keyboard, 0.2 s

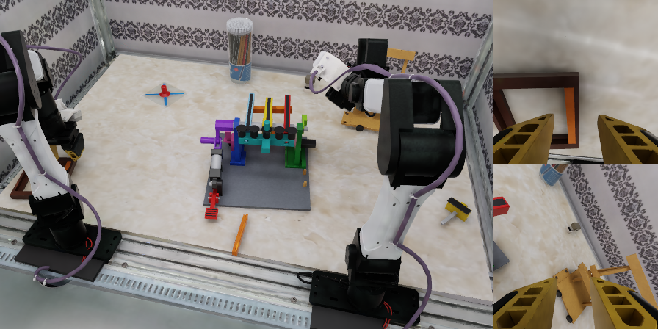R 216 565 843, -13 48 87, 56 -68 47, 31. L -446 704 746, 3 100 0, 100 -3 -4, 42. Camera 755, 0 70 71, 100 1 0

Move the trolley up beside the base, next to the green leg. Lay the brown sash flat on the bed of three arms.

R> d26 f6 w8 i3 q3 l4 L> x1
